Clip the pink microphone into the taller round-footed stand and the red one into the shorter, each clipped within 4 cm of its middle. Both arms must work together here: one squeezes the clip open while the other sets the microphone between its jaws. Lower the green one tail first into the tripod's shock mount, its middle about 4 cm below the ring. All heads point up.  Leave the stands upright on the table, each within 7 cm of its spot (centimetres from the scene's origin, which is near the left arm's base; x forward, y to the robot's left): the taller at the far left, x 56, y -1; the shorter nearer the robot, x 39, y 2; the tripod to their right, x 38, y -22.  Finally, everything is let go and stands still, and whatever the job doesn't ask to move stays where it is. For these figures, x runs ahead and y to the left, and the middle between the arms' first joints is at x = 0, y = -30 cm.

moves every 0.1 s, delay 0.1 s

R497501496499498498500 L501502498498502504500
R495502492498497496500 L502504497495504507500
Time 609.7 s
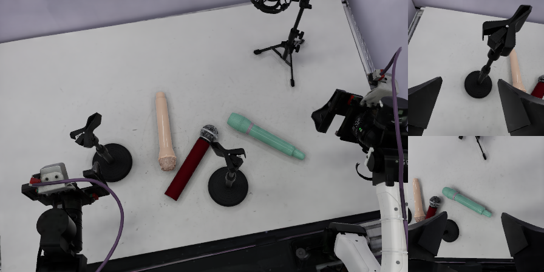C572 R572728336480564574593537493093 L424729308484524596597488520092

R485501485497491492500 L505503495492508514500
R477499478497486489500 L507500494490511520500
R467492471499478486500 L511486494490515527500
R463484467501474484500 L515472496491519531500
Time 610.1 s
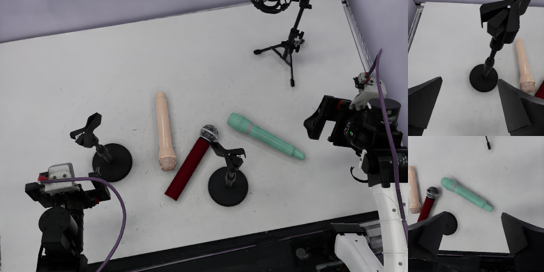C572 R566731331476570568595532501093 L425733306486531594599500515092

R460476465505471484485 L515455501495520534476
R460474464507470485485 L515447504498520536476
R463476463508470487489 L518445512500520535482
R466476463509470489500 L521444518501520534500
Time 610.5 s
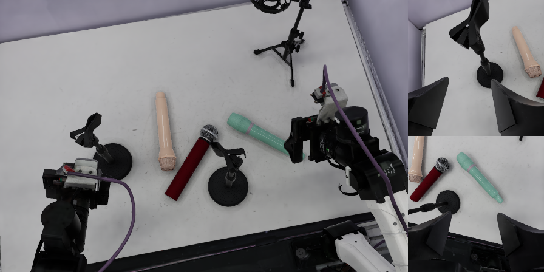C572 R550726319463573558591517537079 L432720307498533594594532491069

R466474464510471491500 L530452529500520531500
R466472465512471493500 L537460536499521529500
R462468468514473497500 L545475542497520524500
R460465471516476500500 L547485545495518521500
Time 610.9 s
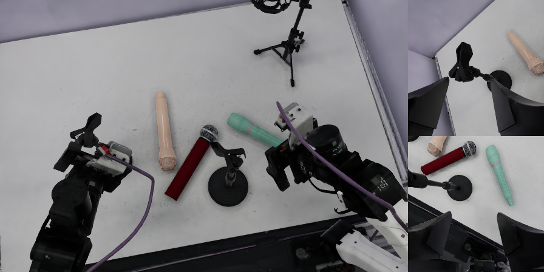C572 R539722308451572550577509563078 L442710316508536593581552473069

R459463482516485505500 L547500546493513514500
R457461493515493509500 L546510547490509509500
R466466504512500510500 L541521544489501502500
R472471509509503510500 L538528544488496498500
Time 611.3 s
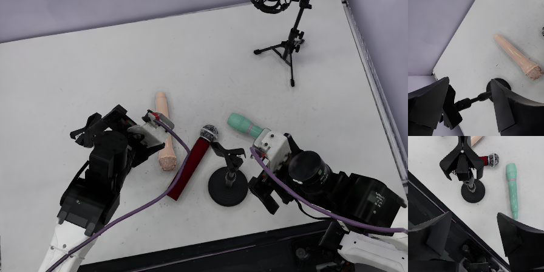C572 R527715299440566545560500580078 L457716331516550585567558453069

R483477509506504508500 L532537541487488492500
R489480507504503507500 L527541539486483487500
R493479505504502508500 L518540534488476482500
R493480504504502508500 L512537530489472480500
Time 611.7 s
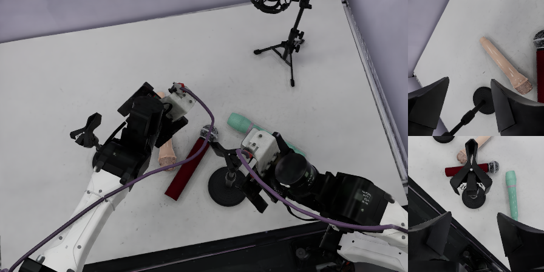C572 R523715300440565547561499579078 L466733344512564576572547449069

R493481504504502507500 L506533526491469478500
R493481504504502507500 L501530527493467478500
R494481504503502507500 L499530525494466478500
R494481504503501507500 L493530526494464479500
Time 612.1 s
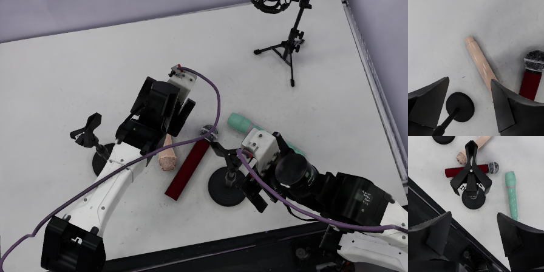C572 R523714300440564548561498579078 L470750351504574568591525467069

R494483503503501507500 L491530526495464480500
R495488503502501505500 L491529526496465481500
R498494502501501503500 L491525522498469484500
R500497500 L492520520499473487500
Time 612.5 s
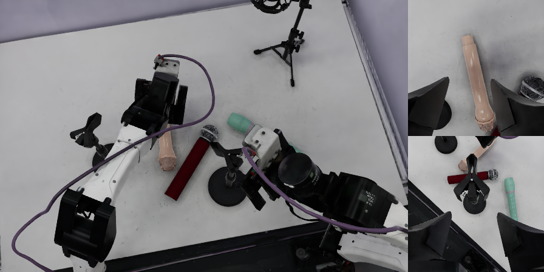C572 R521710301437560550562500578078 L469762357498579562599509492069

L493510517500480491500
L494502516502486495500
L495495513503491497500
L495492510503494499500
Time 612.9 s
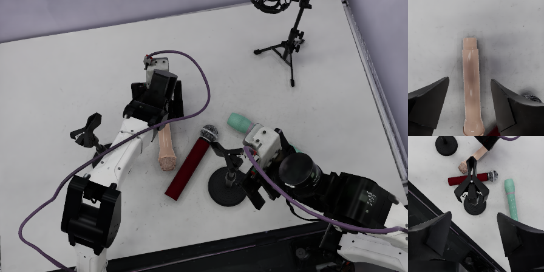C572 R521710301437559550563500578078 L467769359494581558600500509069

L495490509503495500500
L495490509503496500500
L495491509503496500500
L495491509503496501500
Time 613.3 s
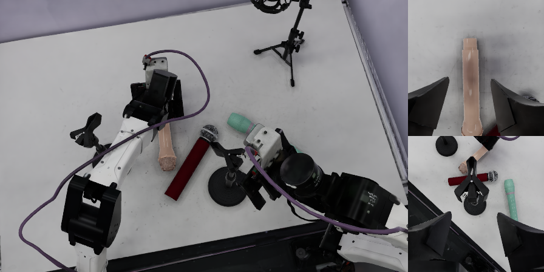C572 R521710301437559550563501578078 L468769360494581558599500510069

L495492508502497501500
L496496504
L498500500
L499502498
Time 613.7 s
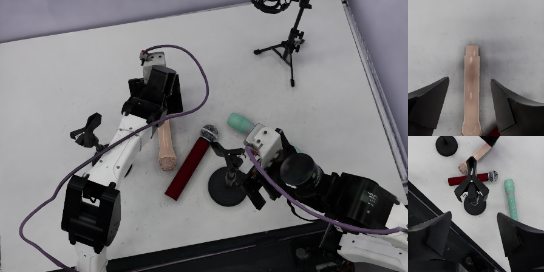C572 R521710301437559550563501578078 L467766362492579561599500513069

L500502498
hold
hold
hold
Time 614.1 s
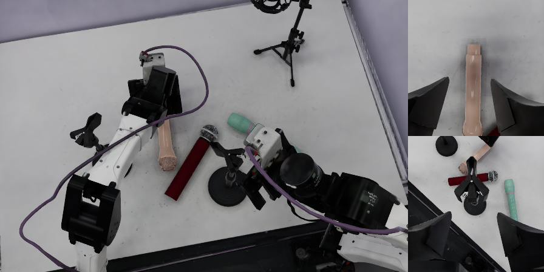C572 R521710301437559550563501578078 L466767362491580560599501514069

hold
R494500502501498500500 L502503504502500499500
R487499505501497501500 L503507507503500499500
R478500512502496501500 L503517510503500499500
R469501517502495501500 L503528512503499499500
R470500518502496501500 L502537511
R474499516502497501500 L500542508
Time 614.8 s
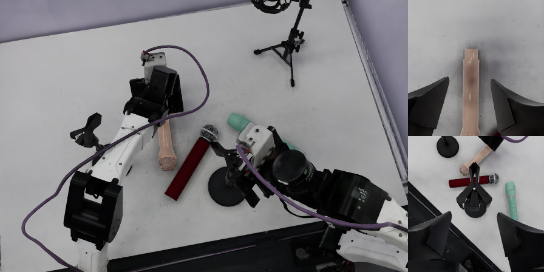C572 R517711303436560549561500579078 L467770364492579561599500514069

R484498511 L498538504500499500500
R492493507502498502500 L497531501499499500500
R495491505502499503492 L497518501
R496493505502499502492 L497511499
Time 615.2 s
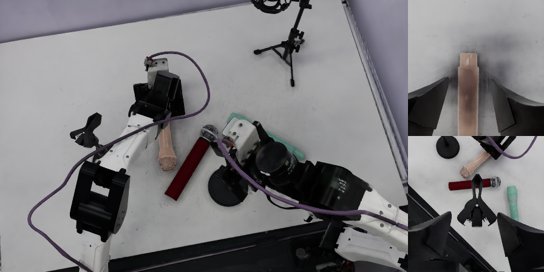C572 R513713306437561548560499580078 L467781365491580560599500514069

R496496504501499502489 L498507498500499500492
R496497504501499501494 L498507498500500500492
R496497504 L498507497500500500494
R497498502 L498507497
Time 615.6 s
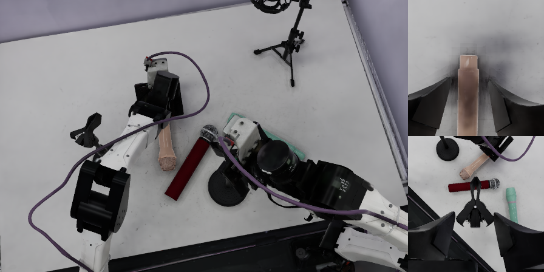C572 R512712307436560549560499580066 L467781366491579560599500514061

R498498501 L498506497
L498504498
R500500500 L498504497499500500495
L499504496498500500495
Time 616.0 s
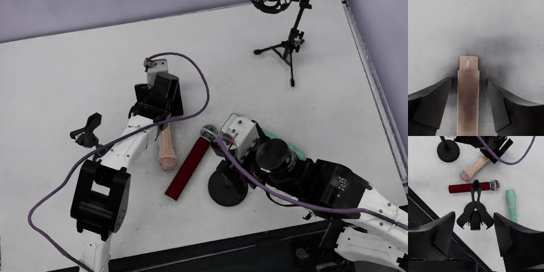C572 R512711307436559548560499580066 L467782366491578562599500515060

R503501499500500500474 L499504495497500500492
R505500497500500500474 L500504495497501500494
R506500496500500500460 L500504495497501500460
R507501494499500499460 L500504495497501500460
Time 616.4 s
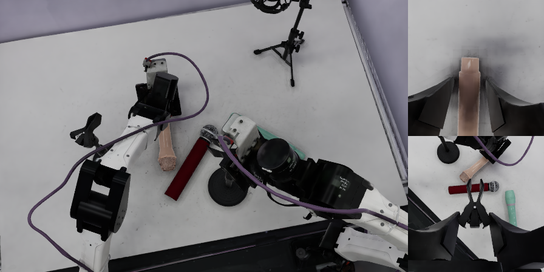C572 R512710307435558549560499580047 L466782367491578562599500515047

R507502494499500499460 L500504495497501500460
R507504494498500498475 L500504495497501500470
R506504495498500498475 L500505494497501500469
R506504495499500498475 L499505494497500501469
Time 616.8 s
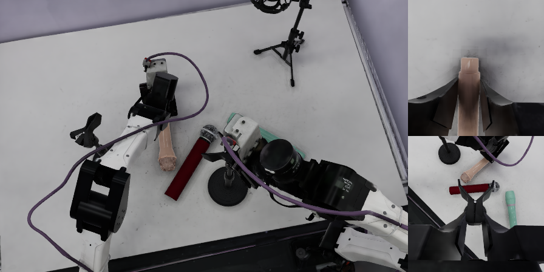C572 R512710307434557549559499581026 L466782367491578562599499515032

R505493496500500501490 L499498493497500501490
R503483497501500503490 L498491492496500501490
R502468495502498504490 L500479490495501500490
R499454492502494505490 L503466489495502499490
R499447497504485506490 L513453486493505491490
R501445504506478508490 L523441486493507483490
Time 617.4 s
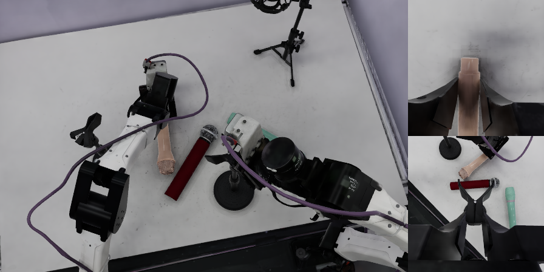C572 R514706305435561546557499582026 L466782363491583555599501514032

R507454512507473508490 L535429489495504472490
R512465514509470506490 L542420492497499463490
R515477516510471505490 L545419493497494460490
R517484515509472505490 L546422492495491459490
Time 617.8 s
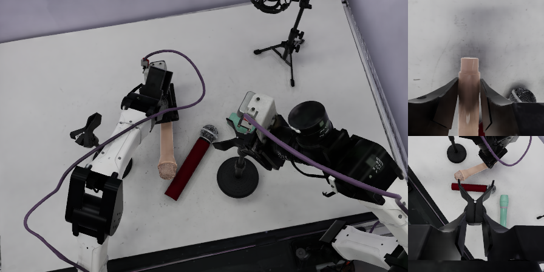C572 R520696313427559534542499591026 L473771355513590541597479515032

R514491515509479506490 L545428491492490460490
R510495515509486506490 L544432489489489461490
R500500509509490507490 L541433487487489462490
R494506504507492507490 L539431487485489463490
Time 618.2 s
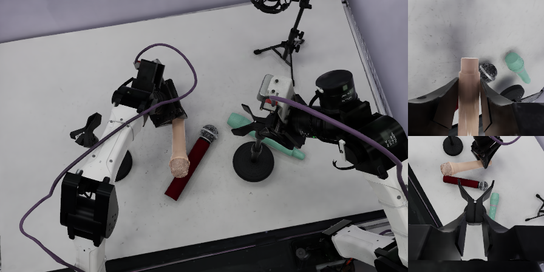C572 R528698321425559530535497594026 L482763350535589530585457530032

R491510501506493508490 L537431487484489464490
R492507499506494509490 L536430487482489465490
R493501498507495509490 L534433486480490467490
R494497499508496508490 L533434484478490468490
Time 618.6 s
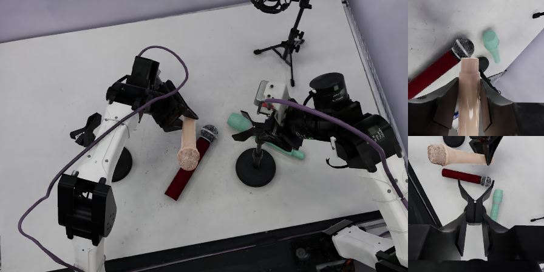C572 R528708321426562525533500595026 L490754344556581516565445552032

R496501497504497505490 L530437484476491470490
R499510495499498501490 L528441483474491471490
R499508496498498501490 L525442483472492474490
R498507498498498501490 L523444483471493475490
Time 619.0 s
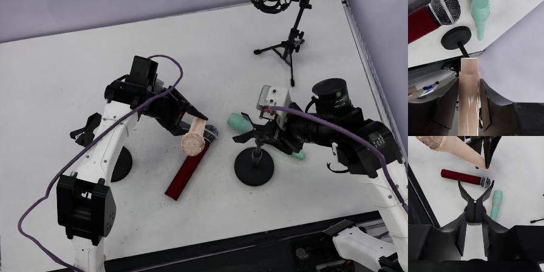C572 R528709320424560527532499595026 L497745338572569502546450573032

R497507498498498501490 L522447483469493478490
R497507498498497501490 L522452482468494480490
R497507498498497501490 L525457480467496483490
R497507497498497501490 L527460479467497485490
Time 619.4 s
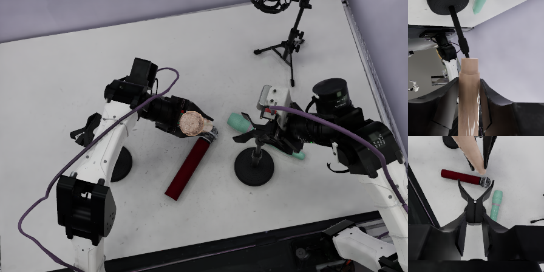C572 R528709320424560527533499595026 L501736333582556490532471590032

R497507497498497501490 L530466478472500488490
R497507497498497501490 L533470476476502490490
R497507497 L529475480485503492490
R498507497 L523478485491503493490
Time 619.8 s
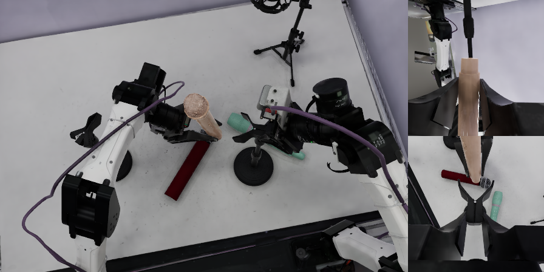C572 R528709320423559526531499595026 L507732327586546478527495596032

R499506497 L516481492496502494490
R501506497497500498490 L511483496499502494490
R502506497497501498490 L509483497500502494490
R502506497497501498490 L509483496501502494490
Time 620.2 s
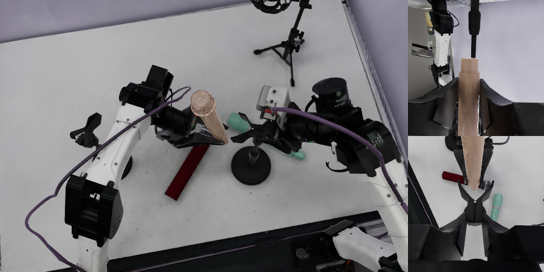C572 R527710320422557525530499595026 L509731325586544475528501596032

R503506498497501498490 L509483497502502494490
R503506498497501498490 L509483497502502494490
R503506498497501498490 L509484498503502494490
R502505497497501498490 L507486499503502496490
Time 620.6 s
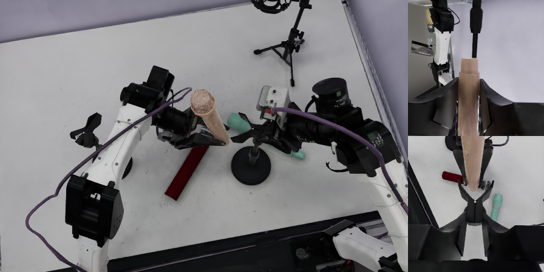C572 R527710320422557525530498595026 L511730324587542473529503596032

R502505498497501498490 L504489500503501497490
R502505498498501498490 L501494501
R503505498498501498490
R503505498498501498490 L499502501
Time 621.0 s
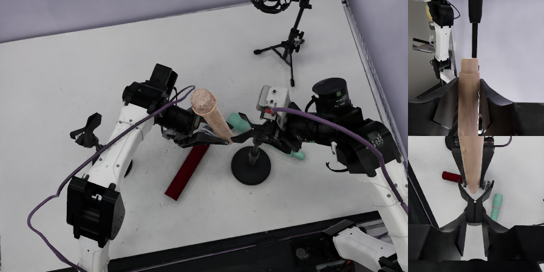C572 R527710320422557525530499595026 L512727324588540473530500595032

R503505498498501498490 L499502501
R502505498 L499502501
R502504499 L499502500
R502504499 L499502501
R502504499 L499502501
R502504499 L499502500
R502504500 L499502500
R502504500 L499502500
R501504499 L499502500
R501504499 L499502500
R501504499 L499502500
R501504499 L499502500
R501504499 L499502500
R501504499 L504502501499500500490
R501504499 L509502502499500499490
R501504499 L517503502498501498490
R501504499 L524505501498501498490
R501504499 L529503497497502498490
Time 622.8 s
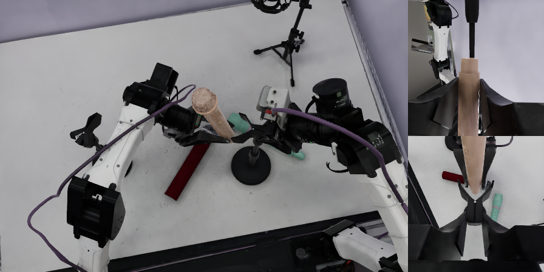C572 R527710320422557525530498595026 L513727325588539474529499596032

R501504499 L530499494497501498490
R501504500 L525497493497501499490
R501503500 L519496494
R500504500 L512492495
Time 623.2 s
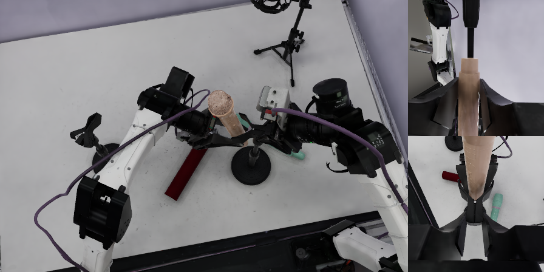C572 R527710320422557525530498595026 L521728323588539471531501595032

R499504501 L507493497500501499490
R499504501 L504493497
R498504501 L503492497
R498504501498501499514 L503492497
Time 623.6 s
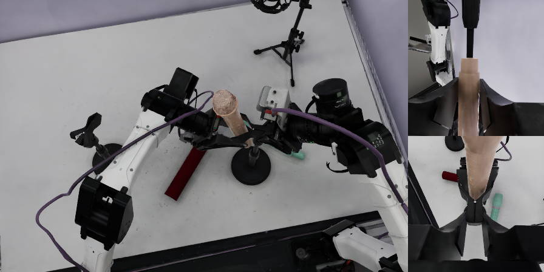C572 R527710320422557525530498595026 L522728323588538471531502595032

R498504500498501499505 L503492497
R498504500499501499510 L503492497
R496501500 L503493498
R495502500499499501508 L502494498
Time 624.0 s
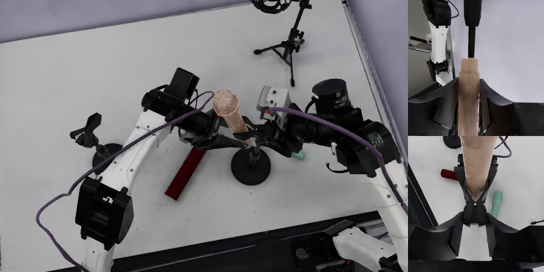C572 R528711320424559526531499595038 L523728322587538470531502595032

R495502500499499501507 L501496499
R495501500499499501523
R494488504504499503519
R494478506508499506514
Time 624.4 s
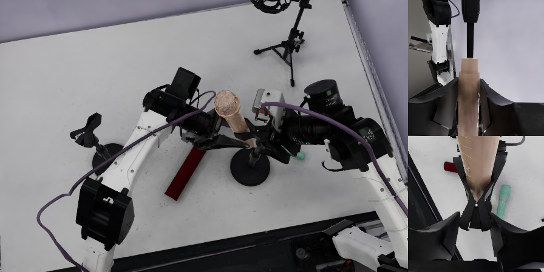C572 R529717319427565521531505595056 L523727322587538470532502595032

R495477506509500506500
R495478506508500506500
R496480505508499505500
R497485504506499504500
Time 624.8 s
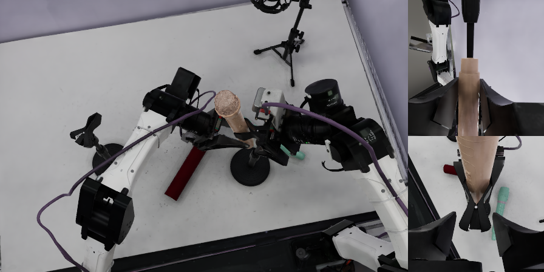C572 R528714319425562523532503595063 L523727322587538470532502595032

R498493502503499502500
hold
hold
R500502499
